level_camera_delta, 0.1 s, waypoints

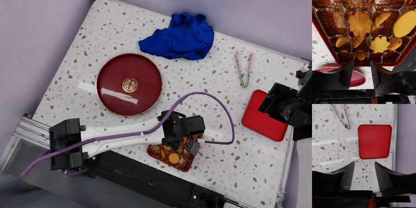R 404 578 110, 35 83 43, 88 -12 -47, 61. L 28 692 41, 9 99 -4, -42 0 -91, 49. Camera 757, 0 98 21, 100 0 0

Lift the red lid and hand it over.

R495542505482501517488 L502459500496500489501
